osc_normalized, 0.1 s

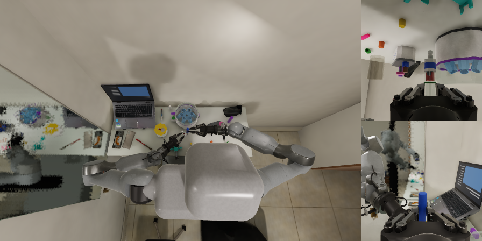R 344 13 287, 1 98 -19, 100 -1 0, 17. L 352 47 165, 66 -67 -34, 71 70 -1, 24. Camera 29 41 1296, 36 2 -93, 2 -100 -2

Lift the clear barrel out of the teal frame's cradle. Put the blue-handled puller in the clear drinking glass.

[0.000, 0.000, 0.000, 0.000, 0.000, 0.000, 1.00, -0.005, -0.022, -0.015, 0.003, -0.001, 0.003, 1.00]
